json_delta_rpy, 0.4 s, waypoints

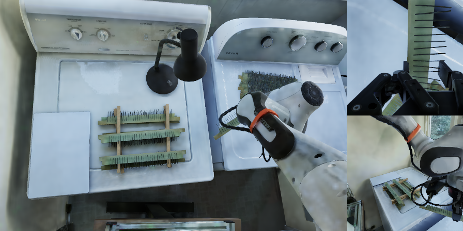R 521 -232 103, 11 -3 -99, 82 57 7, 48. Camera 278 222 875, 26 -20 -95, 2 -98 21

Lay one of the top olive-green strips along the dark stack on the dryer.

{"arm": {"position": {"x": 64.7, "y": -185.7, "z": -34.5}, "rotation": {"roll": 7.5, "pitch": -2.8, "yaw": -28.0}, "grip": 0.10}}
